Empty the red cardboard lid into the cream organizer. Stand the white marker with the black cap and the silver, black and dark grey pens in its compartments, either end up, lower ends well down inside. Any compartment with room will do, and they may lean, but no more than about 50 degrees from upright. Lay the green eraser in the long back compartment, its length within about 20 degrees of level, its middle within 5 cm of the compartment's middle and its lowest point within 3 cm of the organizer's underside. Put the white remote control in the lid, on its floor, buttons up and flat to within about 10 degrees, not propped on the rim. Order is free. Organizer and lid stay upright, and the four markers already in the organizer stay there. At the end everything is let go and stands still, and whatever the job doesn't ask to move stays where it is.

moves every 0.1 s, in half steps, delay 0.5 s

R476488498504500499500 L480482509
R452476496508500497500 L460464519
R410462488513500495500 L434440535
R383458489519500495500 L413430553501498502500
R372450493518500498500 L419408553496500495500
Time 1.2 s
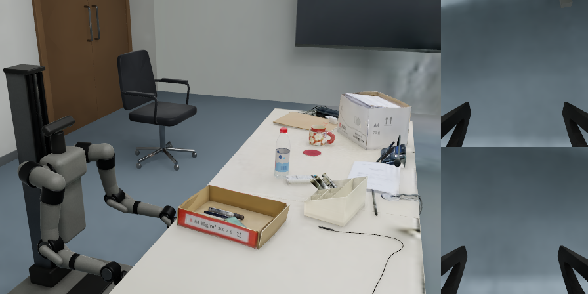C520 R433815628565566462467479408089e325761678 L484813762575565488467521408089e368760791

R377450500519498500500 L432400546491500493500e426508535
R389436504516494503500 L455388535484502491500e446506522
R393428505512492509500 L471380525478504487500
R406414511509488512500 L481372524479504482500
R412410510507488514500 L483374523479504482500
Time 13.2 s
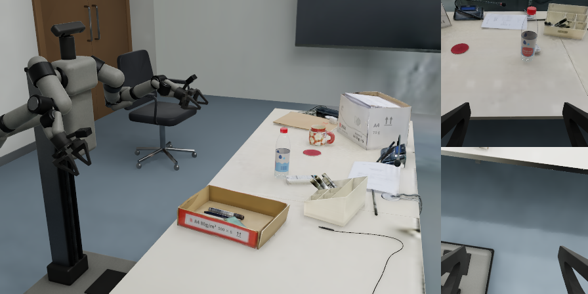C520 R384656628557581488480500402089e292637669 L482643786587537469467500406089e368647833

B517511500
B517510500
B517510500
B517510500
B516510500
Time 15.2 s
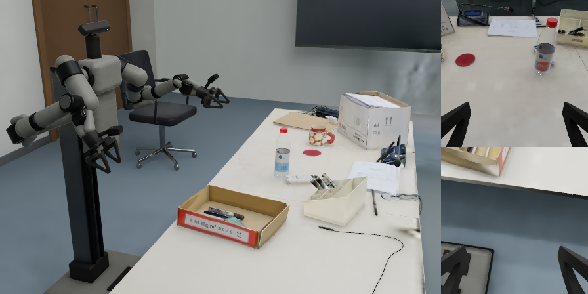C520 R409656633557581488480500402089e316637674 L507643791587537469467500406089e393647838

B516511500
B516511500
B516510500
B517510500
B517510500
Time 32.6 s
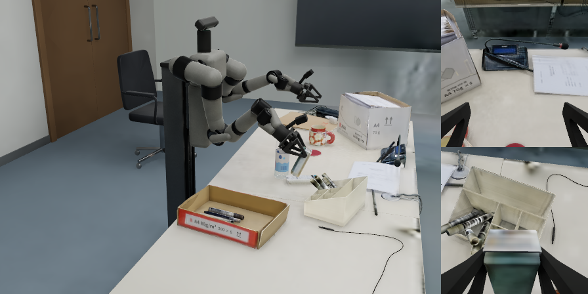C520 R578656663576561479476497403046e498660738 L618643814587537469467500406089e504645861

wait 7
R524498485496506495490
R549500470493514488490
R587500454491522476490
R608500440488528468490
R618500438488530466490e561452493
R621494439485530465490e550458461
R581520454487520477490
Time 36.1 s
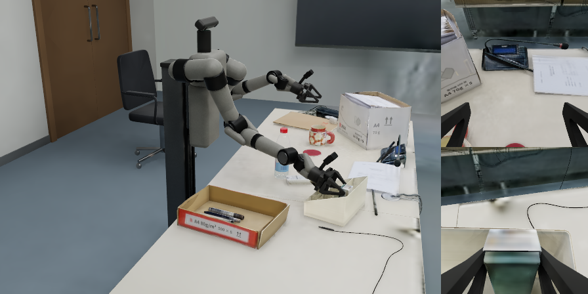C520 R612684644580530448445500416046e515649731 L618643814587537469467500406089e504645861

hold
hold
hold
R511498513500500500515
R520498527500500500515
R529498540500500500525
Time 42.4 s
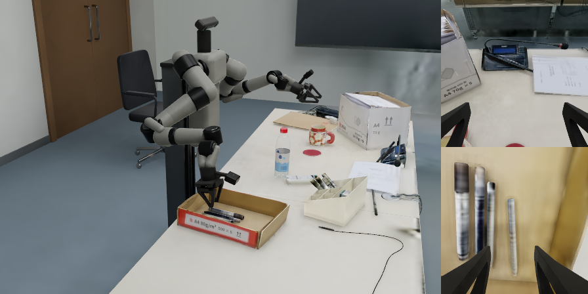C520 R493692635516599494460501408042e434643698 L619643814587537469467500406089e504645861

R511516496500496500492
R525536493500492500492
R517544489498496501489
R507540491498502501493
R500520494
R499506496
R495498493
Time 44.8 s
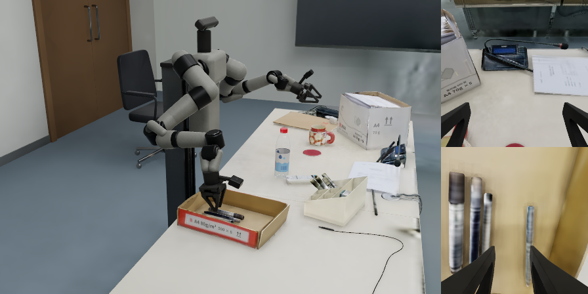C520 R496694633516598492464498407035e437645698 L619643814587537469467500406089e504645861

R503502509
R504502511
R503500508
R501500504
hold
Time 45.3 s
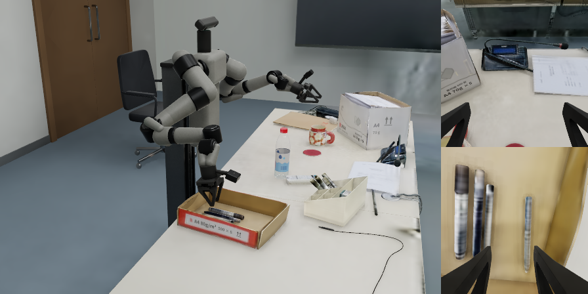C520 R493691634516598492464499407041e434643698 L619643814587537469467500406089e504645861

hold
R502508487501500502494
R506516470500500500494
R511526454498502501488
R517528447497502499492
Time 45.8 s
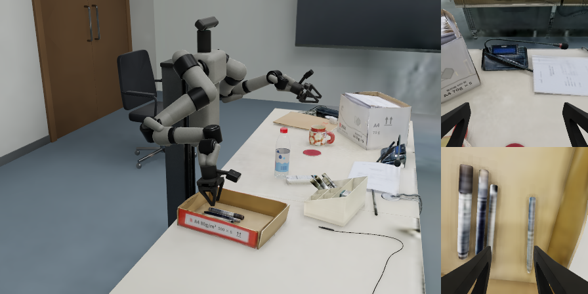C520 R494691635516598493465500406041e435643697 L619643814587537469467500406089e504645861

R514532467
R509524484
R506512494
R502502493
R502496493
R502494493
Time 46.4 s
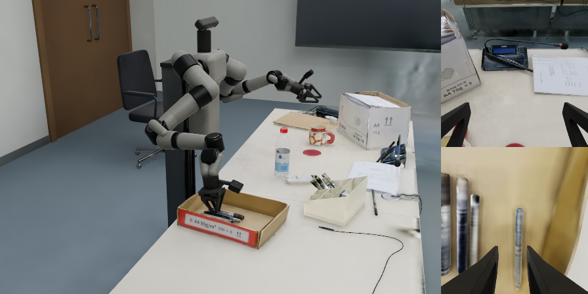C520 R495699627515599495464501407027e439645695 L619643814587537469467500406089e504645861

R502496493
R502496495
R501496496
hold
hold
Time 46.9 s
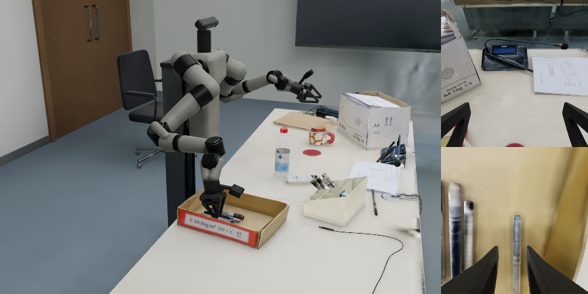C520 R496701627515599495465501406027e441646696 L619643814587537469467500406089e504645861

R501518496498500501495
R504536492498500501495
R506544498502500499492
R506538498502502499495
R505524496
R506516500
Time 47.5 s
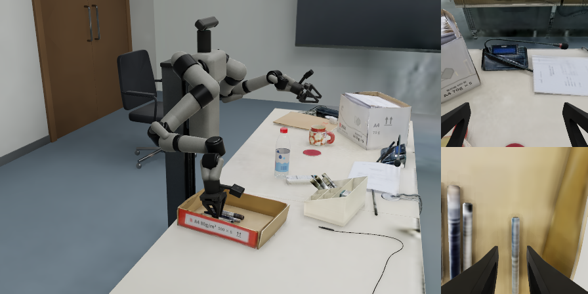C520 R496701626516599493465499406026e442647696 L619643814587537469467500406089e504645861

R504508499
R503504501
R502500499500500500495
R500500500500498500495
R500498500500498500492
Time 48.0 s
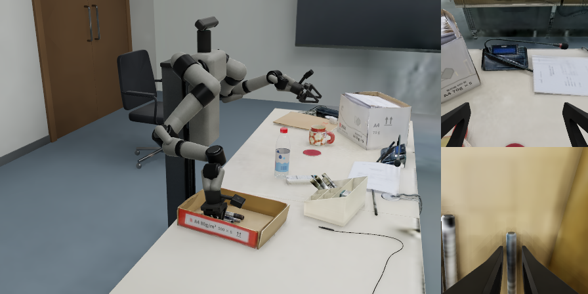C520 R497710625515599494464500407018e445649697 L619643814587537469467500406089e504645861

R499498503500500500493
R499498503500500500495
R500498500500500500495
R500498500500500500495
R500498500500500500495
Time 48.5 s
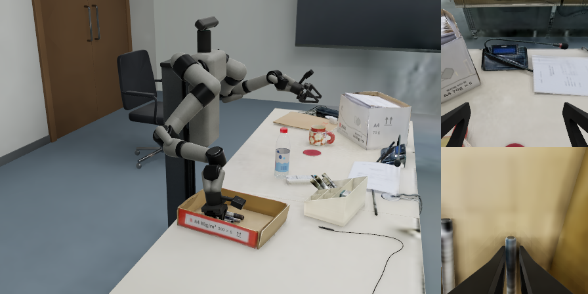C520 R498711625516599494464500407012e446650698 L619643814587537469467500406089e504645861

R501498502500500500505
hold
hold
hold
hold
R498474501
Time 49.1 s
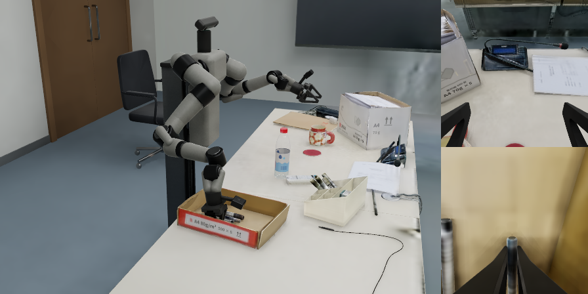C520 R498711625516599494464500407009e446650697 L619643814587537469467500406089e504645861

R498450501
R509408501497500497500
R521384505
R553392523496496489500
R578412540493496481500
R599438556495496474500
R610448556494496472500
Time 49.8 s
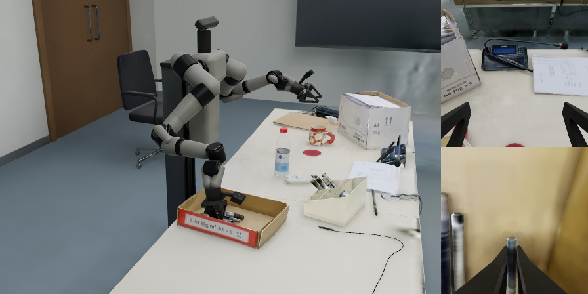C520 R498702626517598494463500407009e444648696 L619643814587537469467500406089e504645861

R615452554492496471500
R615448552491498469500
R613446553491500469500
R613442555492500471500
R614438550489500470500e572522534 L500496500
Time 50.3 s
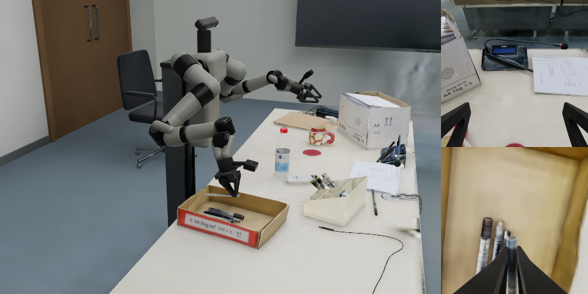C520 R517681636532594489466500406009e446646694 L619643814587537469466500406089e504644861

R613440555491498469500e572524535
R613442555491496469500
R616446556492496471500
R604448547492498473500
R597448544492498473500
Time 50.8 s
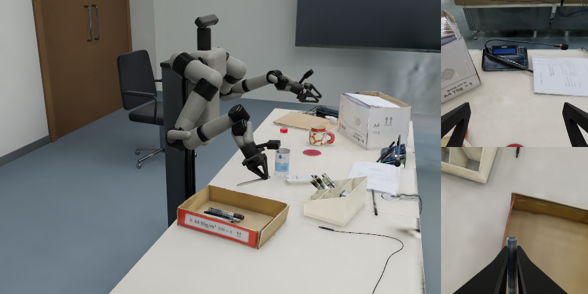C520 R546671650554582482468500405009e461654704 L618642814587537469467500406089e503642861

R568462529495500481500
R548476521497500486500
R523488504496502495500
R510496503
R504496499
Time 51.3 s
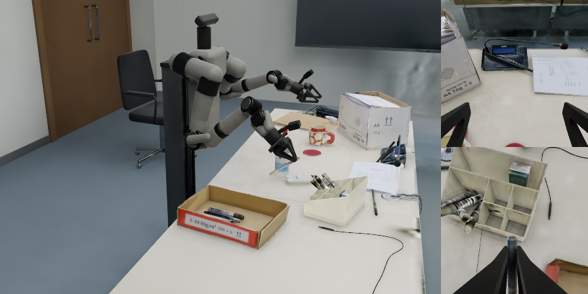C520 R572658663573565478471500404009e477658714 L618643814587537469467500406089e503641861

R502496499
R502496499
hold
hold
hold
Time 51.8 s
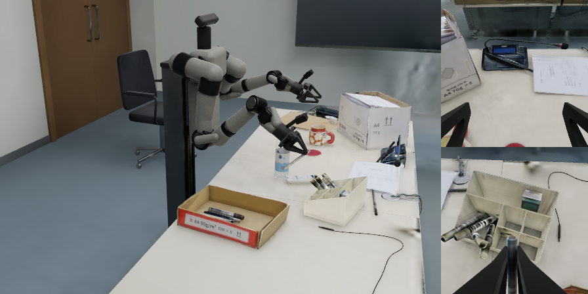C520 R578656666576561477471500404009e483659719 L618643814587537469467500406089e503641861

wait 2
R521496482497502492500
R540492464494504483500
R567484438492508471500
R586478420489510464500
R599476415489512459500
R599474415489512457500
R595480421488510460500
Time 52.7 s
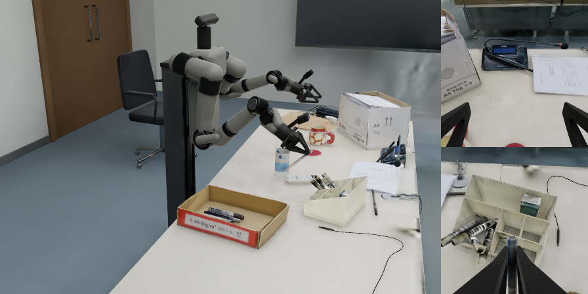C520 R581655664578558475471499404009e485658720 L618643814587537469467500406089e503641861

R589488423488510462500
R555520452493506475500
R524544479495502487500
R513550500499500492500
R509550507
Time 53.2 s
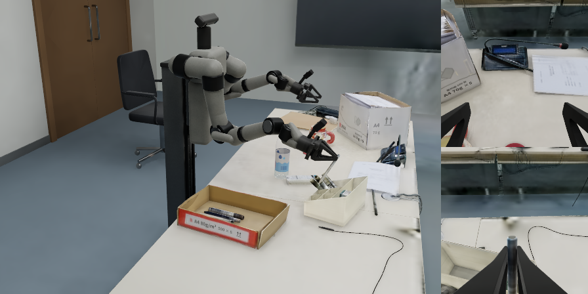C520 R604652643588527462461498408009e502653725 L618643814587537469467500406089e503641861

R517520524502498495500
R527496535504496494500
R533488543506496494500
R536492547507496495500
R524474538509492495500
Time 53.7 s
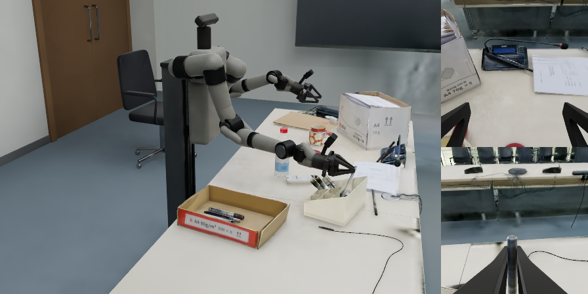C520 R615661636590511459458501409009e511646720 L618643814587537469467500406089e503641861

R514458533511488496500
R491444522512480493500
R475448518513472495500
R462480507512474498500e464522483
R459504498508480499500e463518479
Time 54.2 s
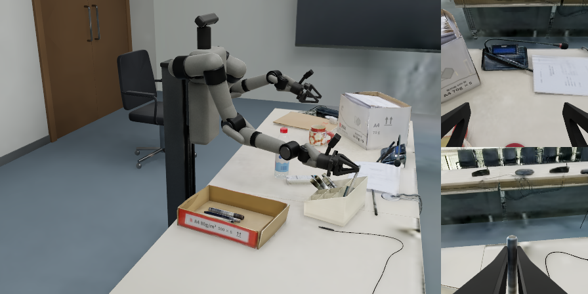C520 R621662645592510462461505408009e512646723 L618643814587537469467500406089e503641861

R471514496505490502500
R484510497
R496498499
R498496501
R498496501
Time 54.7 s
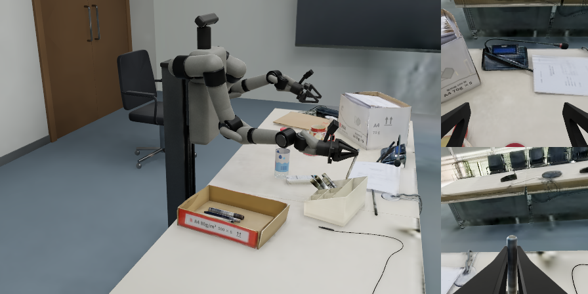C520 R620650650598508481480516403009e509648723 L618643814587537469467500406089e503641861

hold
hold
hold
hold
hold
R494520506499496498500
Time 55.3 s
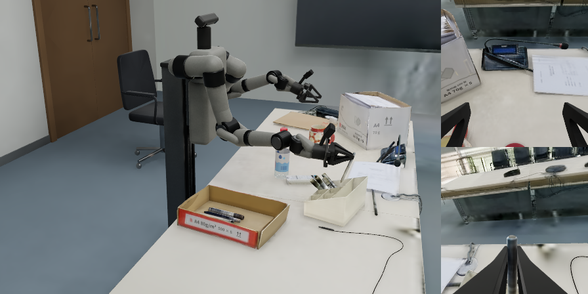C520 R617652649598510484482517403009e506650722 L618643814587537469467500406089e503641861

R489542510499492498500
R483574512
R477588513
R475586513
R478580514
R481570513
R483562511
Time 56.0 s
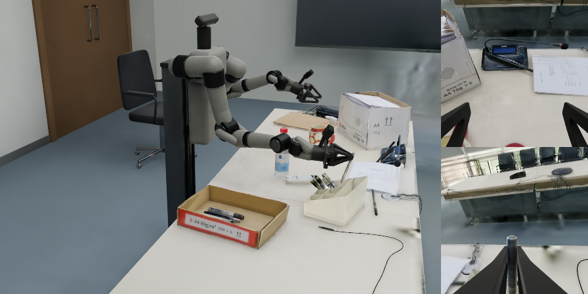C520 R616656651599507488487517402009e505650722 L618643814587537469467500406089e503641861

R486548507
R487540505
R490524502501500502517
R494512500501500502517
R497504499500500500512
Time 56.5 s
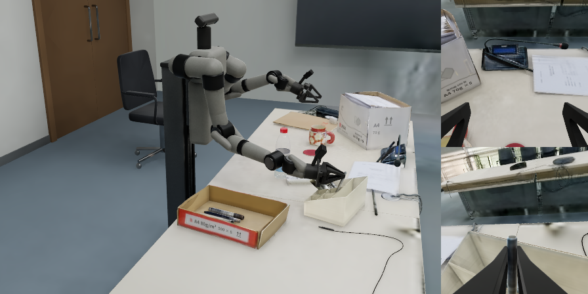C520 R611676655599508488487517402009e501653724 L618643814587537469467500406089e503641861

R497504497
R497504497
R497502497
hold
hold
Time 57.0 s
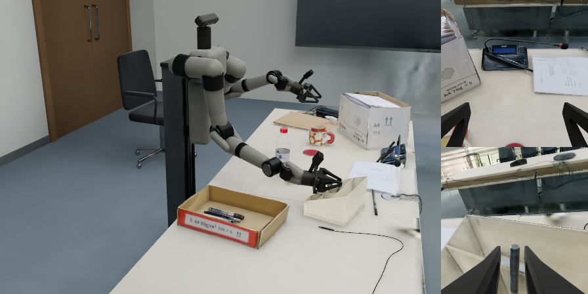C520 R610681657599509488487518402024e500654724 L618643814587537469467500406089e503641861

hold
hold
hold
hold
R482480502
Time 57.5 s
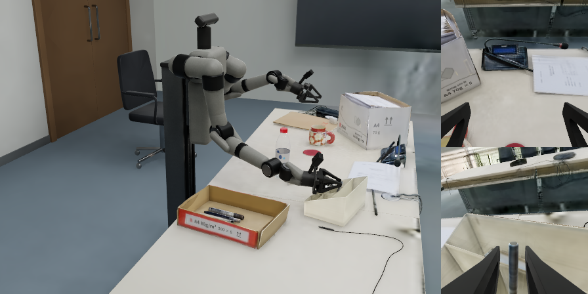C520 R610681656599509488487518402024e500654725 L618643814587537469467500406089e503641861

R463462505
R426454512498506513500
R397464522499510526500
R375480524496514537500
R367502520498518547500
R362506513499518549500
R365502508499518549500
R369510492502516548500e426502465
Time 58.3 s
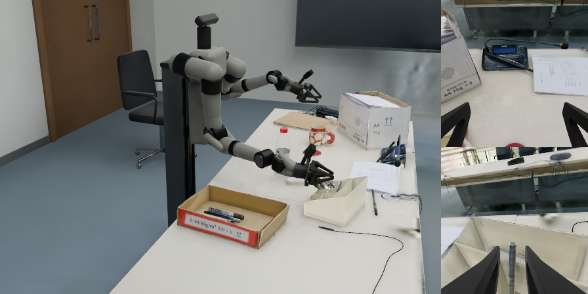C520 R596670657598516485483514403024e490659730 L618643814587537469467500406089e503641861

R373518478508512546500e372474368
R376528457512510545506
R367536448515508552506e419456382
R377530442516510545507e446456409
R388534449517510543500
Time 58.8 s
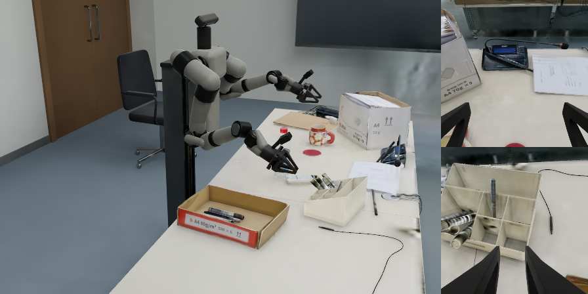C520 R566671659581551472465504406024e471663734 L618643814587537469467500406089e503641861

R403548454521508546505
R419556457522506549500
R461570474523502547500
R484576480521500548500e543430401
R502558487510498528500
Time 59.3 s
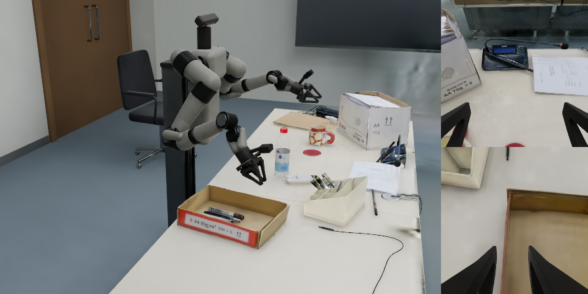C520 R534679648553581474454501411031e453655710 L618643814587537469467500406089e503641861

R511532483499500509500
R507516491
R500506500
R501496497
R501494497
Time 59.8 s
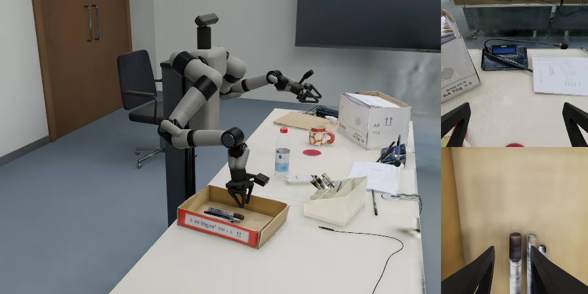C520 R521698642517598492450501413035e452642689 L618643813587537469466500406089e503641861

R501496497
R501496497
R502496499
hold
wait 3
R504522499500500500495
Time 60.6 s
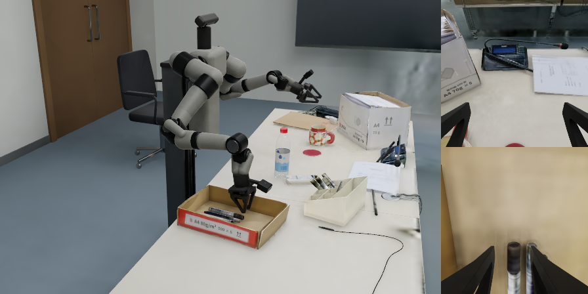C520 R522701640514599492450500413035e455640687 L618643814587537469467500406089e503641861

R509544497500500500495
R506552498502500499492
R503542497502500499495
R494520502
R484504508
R473500514
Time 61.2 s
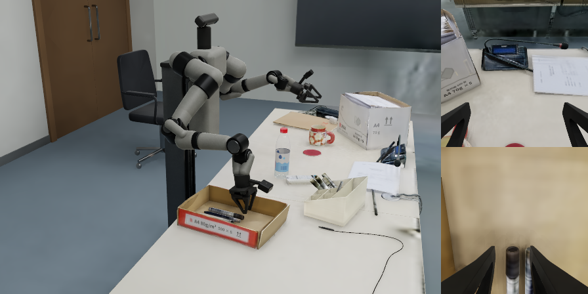C520 R523705640514598491451499413030e455640687 L618643814587537469467500406089e503641861

R467506520
R468508522
R469506520
R479506514
R488508509
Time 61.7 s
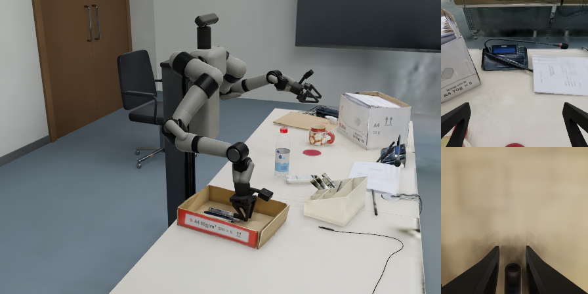C520 R522710640516598490451499413026e455641688 L618643814587537469467500406089e503641861

R495504504503500501495
R496502501503500501495
R497502503503500501490
R495504504503500501490
R498502505503500501491
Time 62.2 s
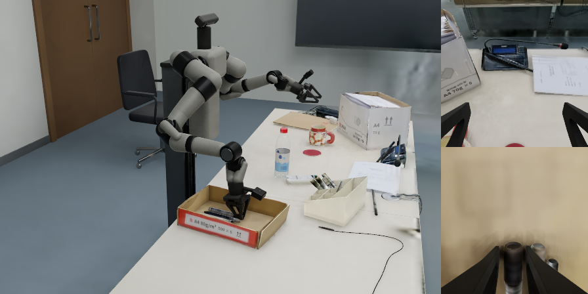C520 R517711643516598491451499413026e450642690 L618643814587537469467500406089e503641861

R499502503502500499492
R497502503502500499495
R499500503500500500505
hold
hold
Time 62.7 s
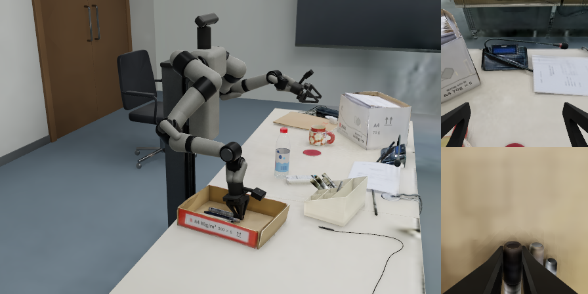C520 R517711643515598491451499413017e450642690 L618643814587537469467500406089e503641861

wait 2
R502474506
R504448511
R515402505
R522372501498500494500
R562374507491494480500
R588394515482490473500
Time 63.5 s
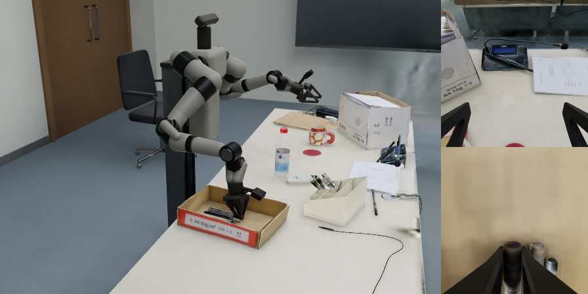C520 R517710643515599491451500413017e450641690 L618643814587537469467500406089e503641861

R614414538485488465500
R620424537484490461500 L503494501
R626424537483490459500
R622424537483490459500
R621422535483488459500
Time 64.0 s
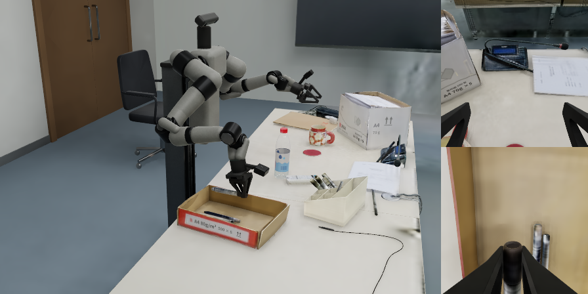C520 R526686648524596488454501411017e451641690 L618643813587538469466500406089e503641861

R621422535483488459500e545512513
R613426531483490464500e550514516
R609428537487490464500
R580440522488492472500
R555452510491494480500
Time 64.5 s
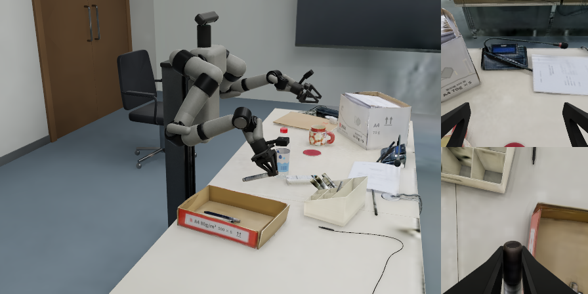C520 R555670659556581480463502407017e460646695 L618643813587538469466500406089e502640861

R527472503494498489500e521508516
R513484500e517510517
R507488502
R504488501
R502490499
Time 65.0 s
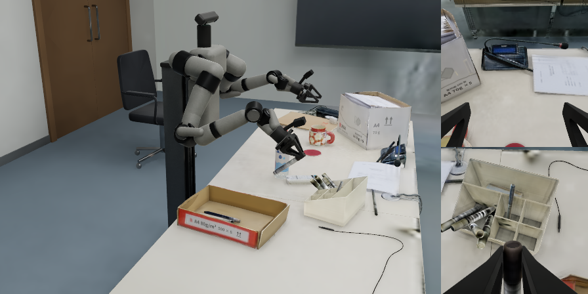C520 R576658666574563478471501404017e467647696 L618643814587537469467500406089e502640861

R502490499
R502492499
R502494499
R502494499
R501494497
R501494497
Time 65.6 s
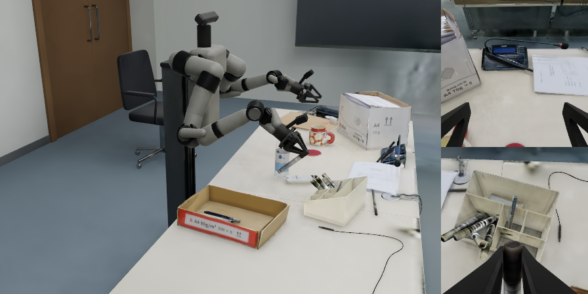C520 R578656666576560477471500404017e469649698 L619643814587537469467500406089e502640861

R500496500
hold
hold
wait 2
R520498480498502490500
R543494461496504478500
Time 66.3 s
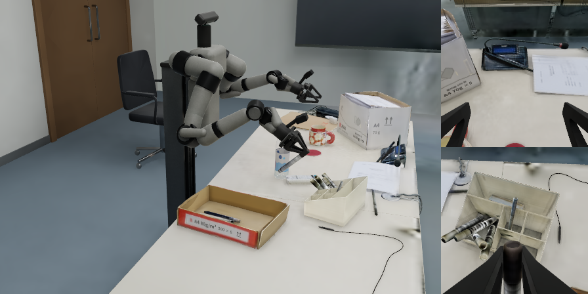C520 R579655666577560477472500404017e469648697 L619643814587537469467500406089e502640861

R574492433493506462500
R592490420491506452500e543504514
R600490411490508450500e567504520
R604486418492508448500
R571516449492506460500
R537544474495504474500
R508576504500500489500
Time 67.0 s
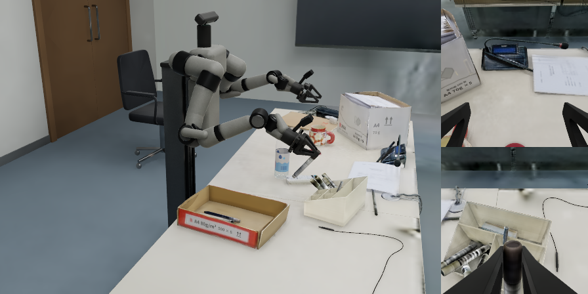C520 R589654656586542472469502405017e472648697 L618643814587537469467500406089e502640861

R490588514
R485572516
R485570516
R486558516
R490548514
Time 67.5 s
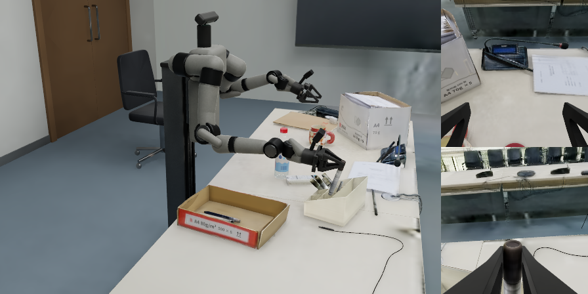C520 R606659640593509465464506407017e486648702 L618643814587537469467500406089e502640861

R495526508500498500517
R498514507500498500517
R500504506500500500512
R500504506
R499504504
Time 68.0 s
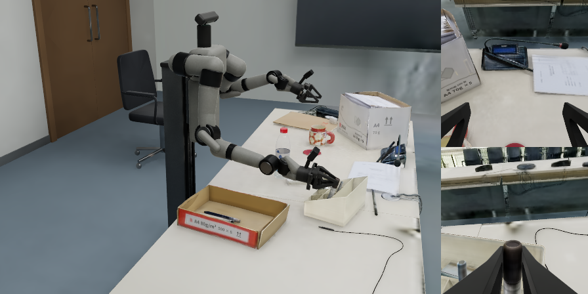C520 R603676643593509465464507407017e486650705 L618643814587537469467500406089e502640861

R499504504
R499504504
R499502503
hold
hold
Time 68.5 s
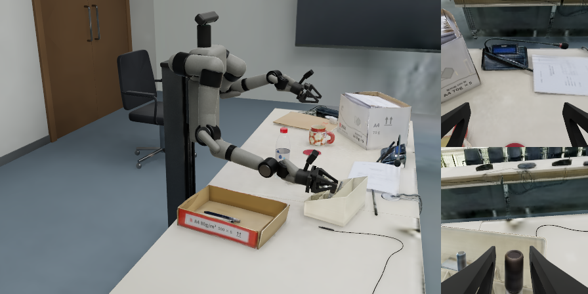C520 R603677643593509465465507407033e487651706 L618643814587537469467500406089e502640861

hold
hold
R483478506
R466460512
R427458527503498514500
